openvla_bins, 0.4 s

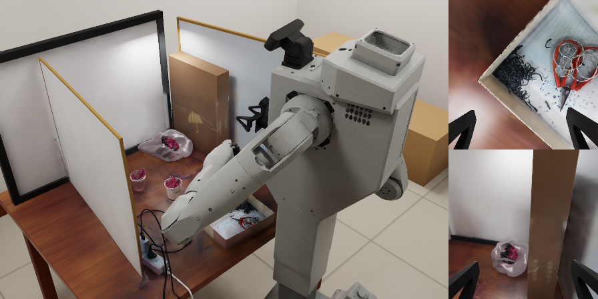R 87 -151 2028, -82 -37 44, 57 -47 67, 89. L 68 174 1940, 22 79 57, -13 60 -79, 89. Camera 1337, 0 -83 -56

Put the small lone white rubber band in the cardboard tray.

128 128 128 128 128 128 252 112 98 171 131 80 56 155
